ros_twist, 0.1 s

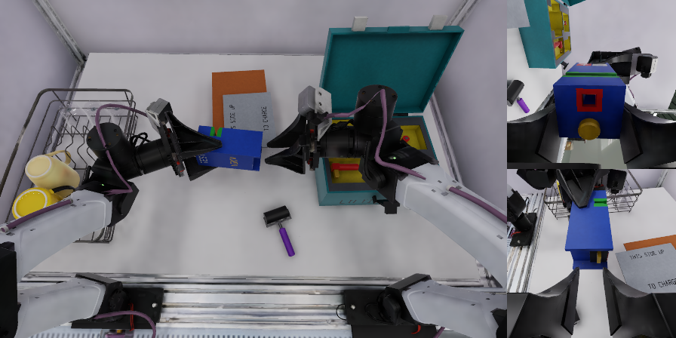R 273 -33 228, 9 98 -15, 99 -10 -3, 31. L 274 75 224, 40 -92 -4, 3 -3 100, 60. Camera -1 0 728, 43 0 -90, 1 -100 0

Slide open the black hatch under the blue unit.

right_twist: {linear: {x: 0.005, y: 0.018, z: 0.004}, angular: {x: 0.01, y: 0.00, z: 0.04}}
right_gripper: {position: 0.031}
left_twist: {linear: {x: 0.000, y: 0.000, z: 0.000}, angular: {x: 0.00, y: 0.00, z: 0.00}}
left_gripper: {position: 0.040}
